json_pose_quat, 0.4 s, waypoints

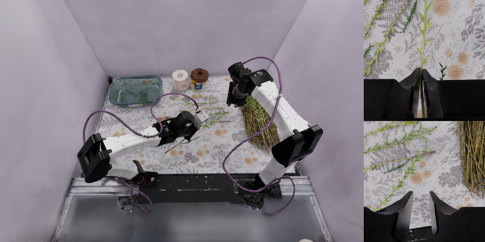R 348 -148 219, 46 -3 -89, -13 -99 -3, 26. L 229 31 123, 52 -55 -65, -76 -65 -5, 5. Camera -145 41 850, 51 7 -86, 9 -100 -3
{"right": {"position": [0.348, -0.148, 0.219], "rotation": [0.000, 0.969, -0.065, 0.238], "gripper": 0.026}, "left": {"position": [0.229, 0.031, 0.123], "rotation": [0.152, 0.820, -0.390, 0.390], "gripper": 0.005}}

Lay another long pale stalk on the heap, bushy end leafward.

{"right": {"position": [0.336, -0.075, 0.181], "rotation": [0.032, 0.972, -0.129, 0.196]}, "left": {"position": [0.235, -0.024, 0.154], "rotation": [0.067, 0.874, -0.145, 0.459], "gripper": 0.000}}
